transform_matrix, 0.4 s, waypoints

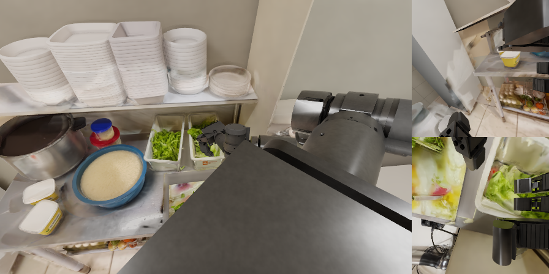R 393 -531 170, -19 7 -98, -45 88 15, 63, tips -59 -55 143, -76 -127 142, -52 -147 140, -5 -90 64. L 437 390 193, 80 33 -50, 32 -94 -11, 129, tips -62 47 147, -94 191 126, -74 219 119, -11 105 32. Base. Head -48 48. Camera 36 -44 893, 43 -53 -73, -77 -64 1
right matrix: -0.872 -0.450 -0.193 0.393 -0.470 0.880 0.072 -0.531 0.137 0.154 -0.979 0.170; gripper: 0.063; thumb: -0.059 -0.055 0.143; index: -0.076 -0.127 0.142; middle: -0.052 -0.147 0.140; ring: -0.005 -0.090 0.064
left matrix: 0.502 0.324 0.802 0.437 0.075 -0.940 0.333 0.390 0.862 -0.107 -0.496 0.193; gripper: 0.129; thumb: -0.062 0.047 0.147; index: -0.094 0.191 0.126; middle: -0.074 0.219 0.119; ring: -0.011 0.105 0.032
base: 0.000 0.000 0.000
head: -0.838 0.839

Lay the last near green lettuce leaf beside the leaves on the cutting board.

right matrix: -0.925 -0.355 -0.133 0.385 -0.379 0.878 0.292 -0.519 0.013 0.321 -0.947 0.180; gripper: 0.120; thumb: -0.060 -0.031 0.151; index: -0.098 -0.162 0.147; middle: -0.074 -0.184 0.143; ring: -0.006 -0.090 0.064
left matrix: 0.501 0.324 0.802 0.437 0.076 -0.940 0.333 0.390 0.862 -0.106 -0.496 0.193; index: -0.095 0.192 0.126
head: -0.835 0.837
